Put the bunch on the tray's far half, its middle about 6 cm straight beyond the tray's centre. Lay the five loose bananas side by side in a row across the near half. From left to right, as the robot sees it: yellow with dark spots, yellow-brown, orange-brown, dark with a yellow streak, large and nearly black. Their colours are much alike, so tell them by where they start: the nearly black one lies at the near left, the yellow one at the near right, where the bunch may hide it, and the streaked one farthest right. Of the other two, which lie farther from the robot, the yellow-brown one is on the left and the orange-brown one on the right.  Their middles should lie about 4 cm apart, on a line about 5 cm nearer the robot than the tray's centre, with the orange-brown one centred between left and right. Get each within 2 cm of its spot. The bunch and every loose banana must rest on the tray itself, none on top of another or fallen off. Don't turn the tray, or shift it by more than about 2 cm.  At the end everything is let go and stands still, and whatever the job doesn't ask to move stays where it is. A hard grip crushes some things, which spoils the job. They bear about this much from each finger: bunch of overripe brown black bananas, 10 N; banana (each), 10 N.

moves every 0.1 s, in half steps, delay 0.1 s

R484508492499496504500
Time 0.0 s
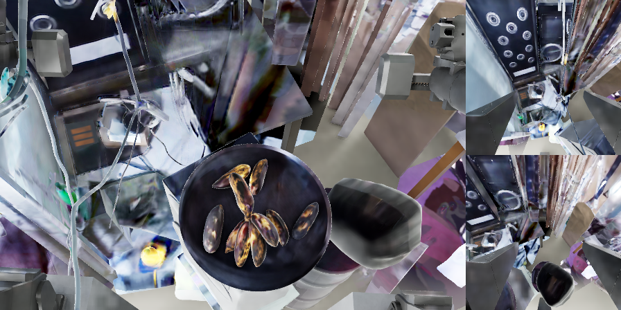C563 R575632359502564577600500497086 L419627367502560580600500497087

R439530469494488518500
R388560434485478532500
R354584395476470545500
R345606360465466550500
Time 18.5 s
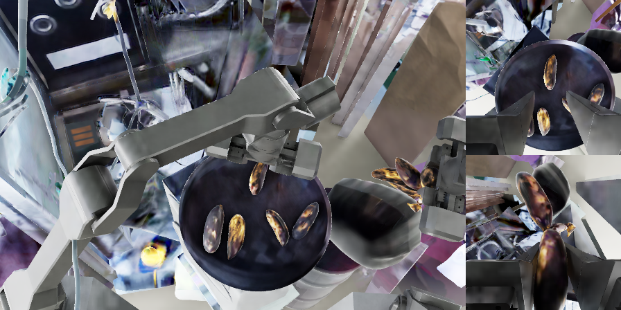C563 R581668325487595529473525407026 L511676338497599516597506477042

L501526506502502500500
L503524503502504500500
L503524503
L501526504502502500500
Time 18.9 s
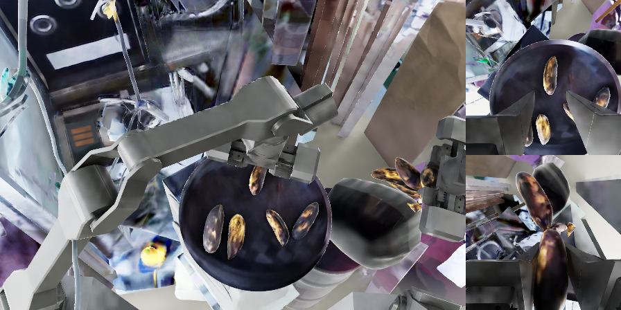C563 R581668325487595529473525407026 L511681339498599517597506476042

L501524506
L503524505502504500500
L503524503
L503526503
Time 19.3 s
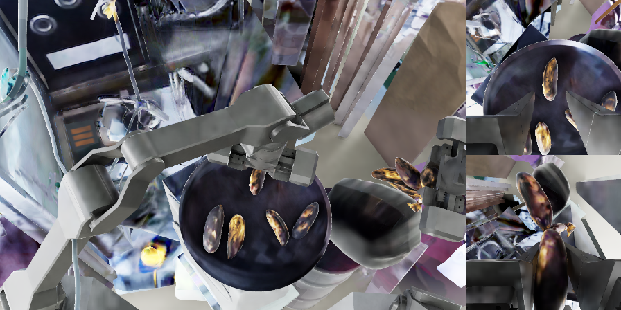C563 R581668325487595529473525407026 L512686340498598518597506475042

L501526504502502500500
L503524503504504499500
L501526504
L501524504
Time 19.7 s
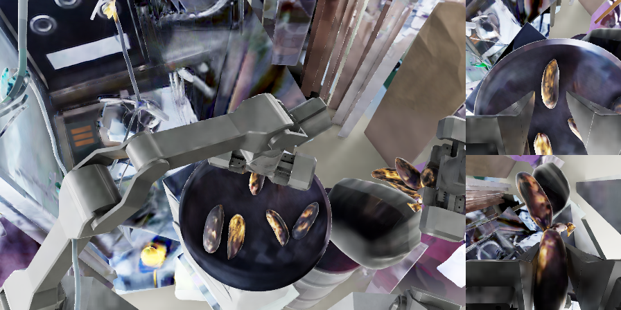C563 R581668325487595529473525407026 L512692341499598519596506474042

L499526506
L499528504
L499526504
L501524504
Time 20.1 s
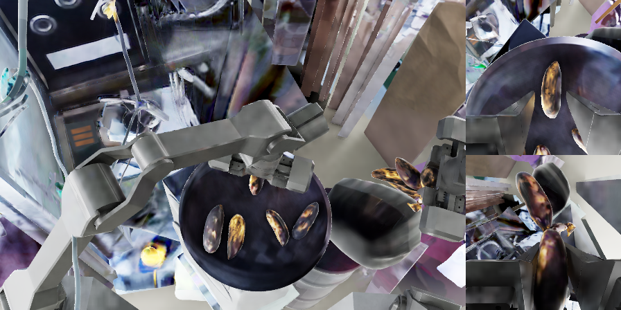C563 R581668325487595529473525407026 L512697342499598520596506473042

L501518504500502500490
L499512502500502500490
L499506502500500500486
L500504500500500500491
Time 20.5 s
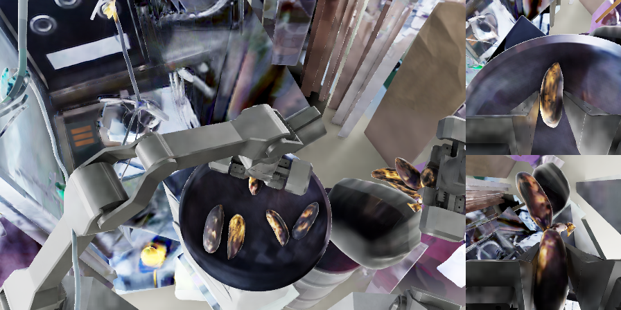C563 R581668325487595529473525407026 L512700342499598520596506473027

L500498500
L501496498
L500470492500498500500
L500442484500494500500
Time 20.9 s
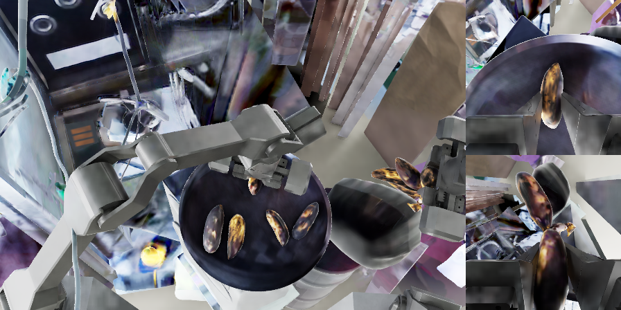C563 R581668325487595529473525407026 L512699342499598520596507473021

L500430449501490498500
L499432420501488498500
L500436405500488500500
L498438404500486500500
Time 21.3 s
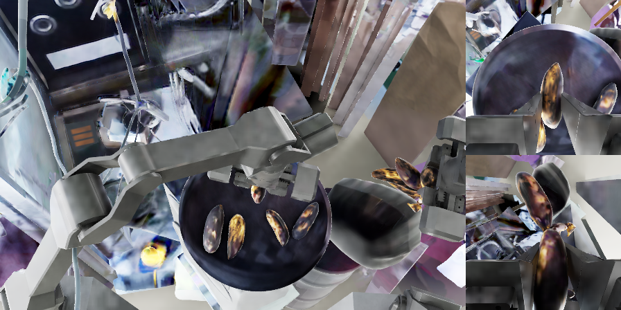C563 R581668325487595529473525407026 L512686331499598520598506479021

L499446418502488500500
L500454430501490498500
L499476463
L499490488
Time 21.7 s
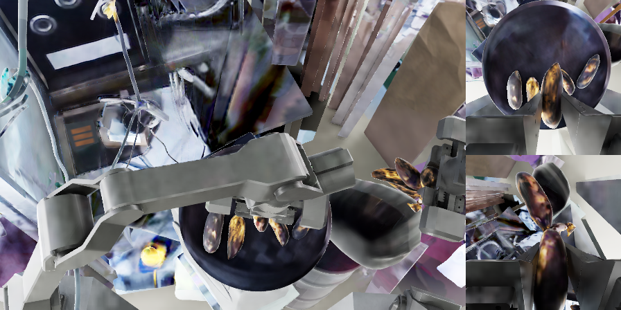C563 R581668325487595529473525407026 L512676315497598521599506486021

hold
hold
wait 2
L501512496500498500500
L501520494
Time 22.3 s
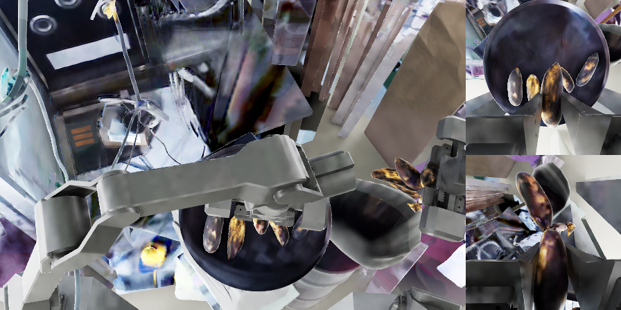C563 R581668325487595529473525407026 L512676315497598521599506487021

L500526492500496500500
L498526492
L498526492500496500500
L500526492500496500500
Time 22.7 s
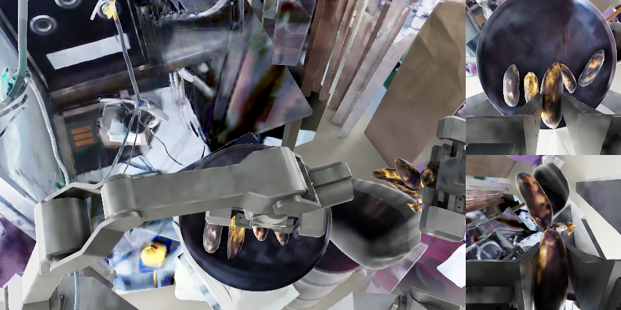C563 R581668325487595529473525407026 L512680313497598521599506489021

L500526490
L500526492500496500500
L500528492
L498528492500496500500
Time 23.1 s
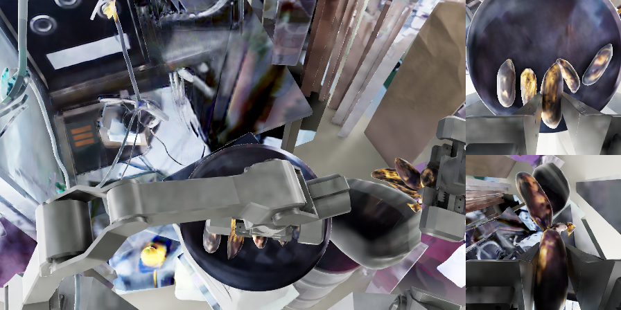C563 R581668325487595529473525407026 L512686311496598520599506491021

L499528494502494500500
L499528496502494500500
L500528498
L500528500500496500500
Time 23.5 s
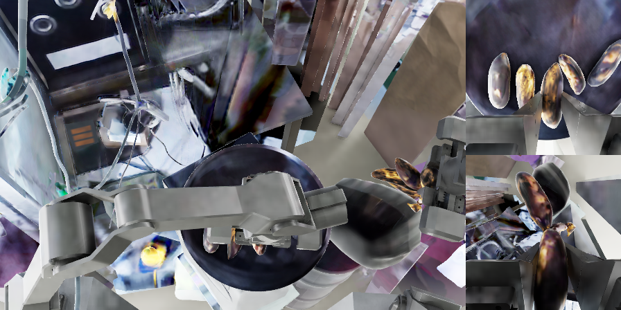C563 R581668325487595529473525407026 L511692310496598521600505495021

L500528502
L500528500
L500530500
L500528500
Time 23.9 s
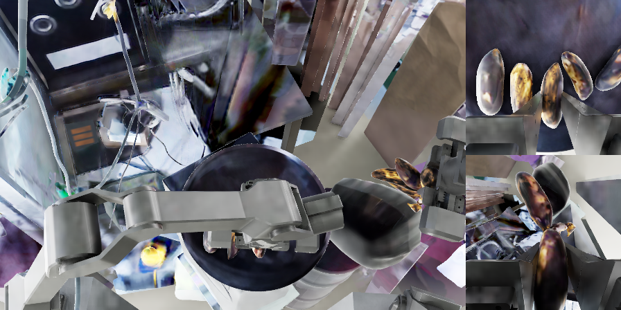C563 R581668325487595529473525407026 L511697310496598521600505496021

L500522500
L500514500
L500506500500500500512
L500500500500500500512
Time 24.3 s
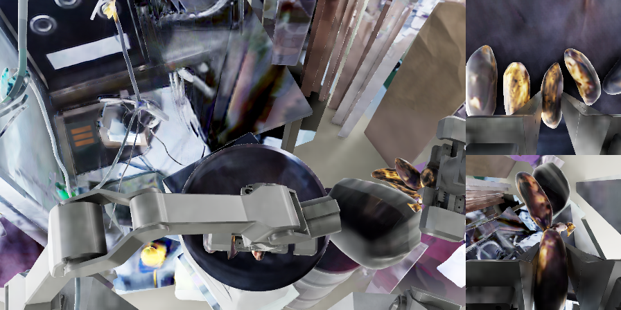C563 R581668325487595529473525407026 L511701310496598521600505496024

L499496502500500500505
L500490502
L501474496498496500500
L502458491498492499500
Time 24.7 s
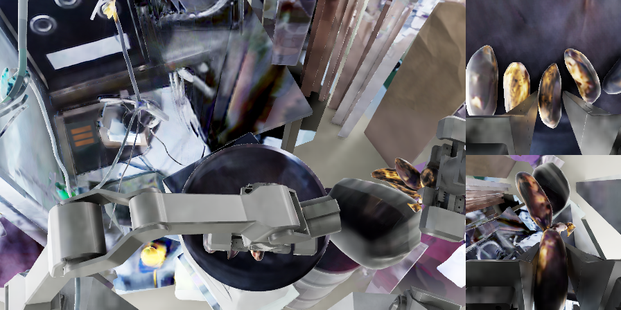C563 R581668325487595529473525407026 L511700310496598521600505496032

L509456496495480497500
L513464501491468498500
L523464511491462496500
L527468516491462496500
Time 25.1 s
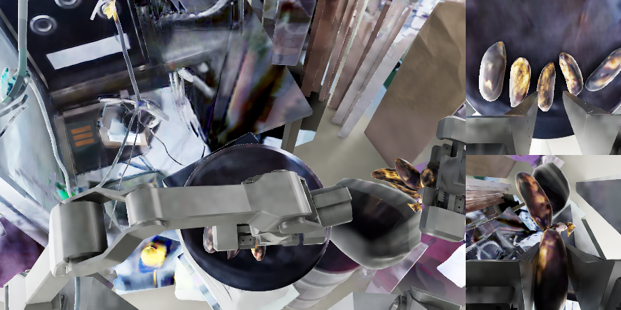C563 R581668325487595529473525407026 L514692309494599516599504512032

L530470522491464496505
L532474523491464496505
L534474523490464494500
L534474523490462494500
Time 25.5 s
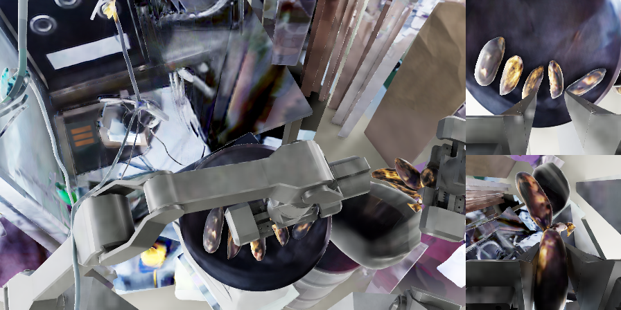C563 R581668325487595529473525407026 L520686314494599508593503536037

L520486514493478498500
L507496504498492500500
hold
hold
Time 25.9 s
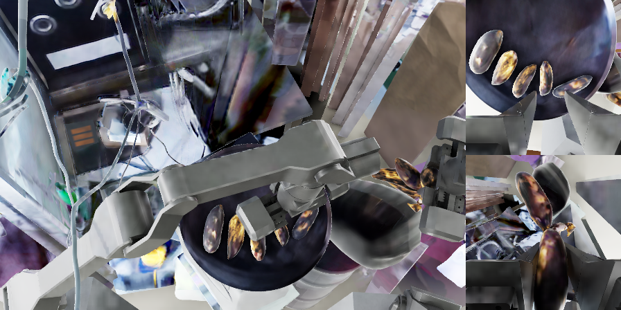C563 R581668325487595529473525407026 L523684316495600504587503548037

hold
hold
hold
L499512502
L500520500
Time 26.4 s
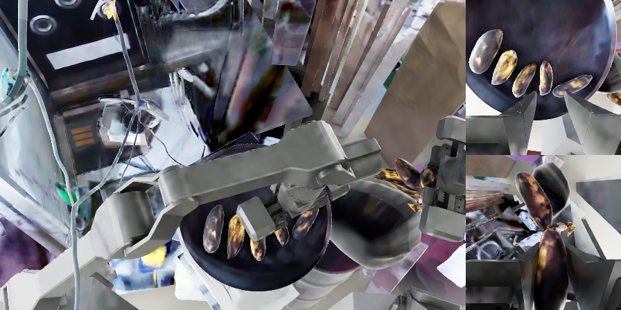C563 R581668325487595529473525407026 L523684316494600504587503548037

L498530500
L498528500
L498528500
L498528500
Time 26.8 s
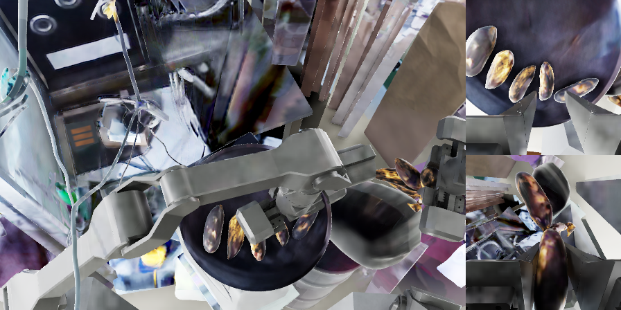C563 R581668325487595529473525407026 L523689316494600504587503548037

L498528500
L498526500
L498526500
L500526502
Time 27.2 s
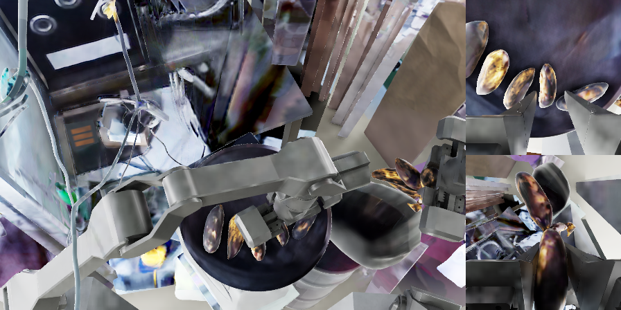C563 R581668325487595529473525407026 L522695316494600504587503549037

L499528502
L499530502
L498522500500502500491
L498512500500502500491
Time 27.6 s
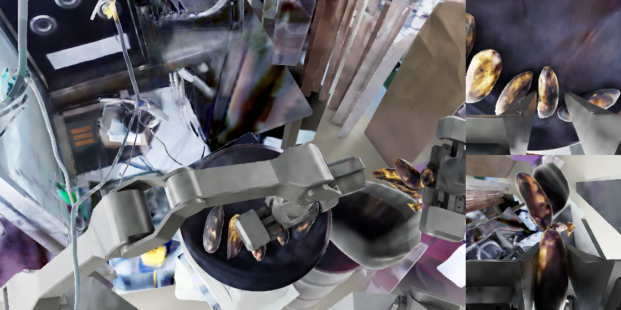C563 R581668325487595529473525407026 L522700316494600504587503549032

L500506500500502500489
L500504500500500500490
L501500498
L500496498
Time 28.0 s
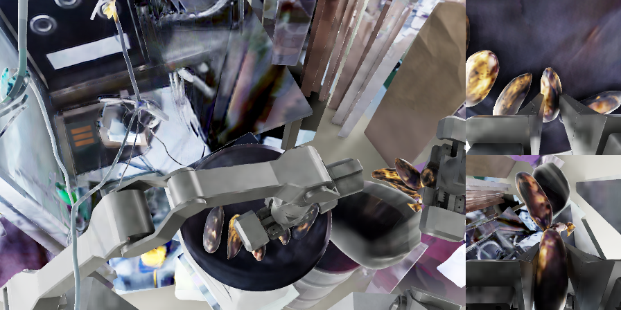C563 R581668325487595529473525407026 L522702316495600504588503548016

L491468504
L485440508
L454428521
L428428534
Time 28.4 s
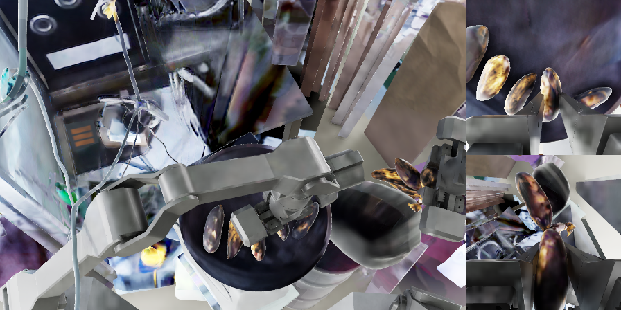C563 R581668325487595529473525407026 L519694317495600504588503548017

L413434539
L413434539
L423442531
L434450526
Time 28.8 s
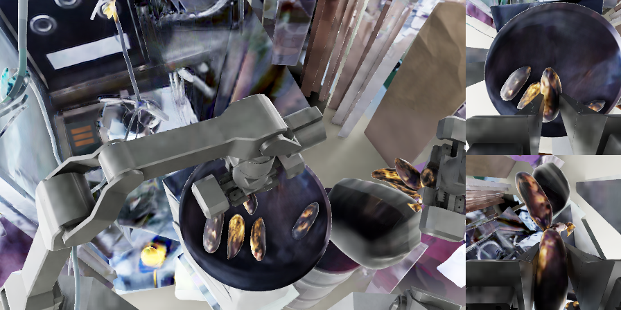C563 R581668325487595529473525407026 L503680325495600504588502548017

L464474515
L489492505
hold
hold
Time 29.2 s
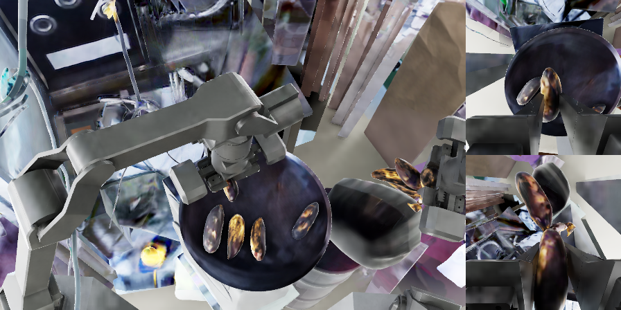C563 R581668325487595529473525407026 L497675327495600504588503548017

hold
hold
L488500511
L461500536
L423496566
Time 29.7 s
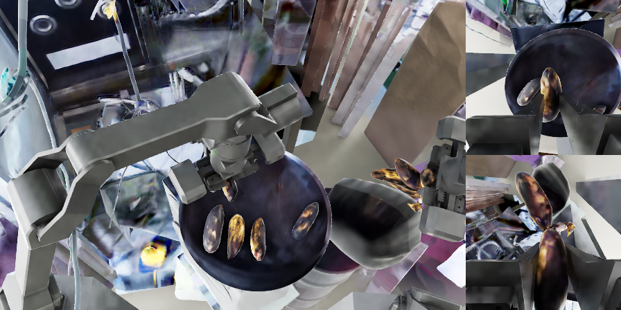C563 R581668325487595529473525407026 L495675329495600504587503548017

L386498583
L361498583
L346500572
L346502553
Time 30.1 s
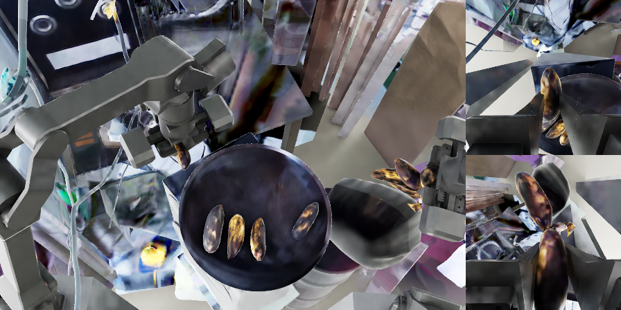C563 R581668325487595529473525407026 L471675344495600503587503549017

L360506534
L391504518
L434502508
L473500500
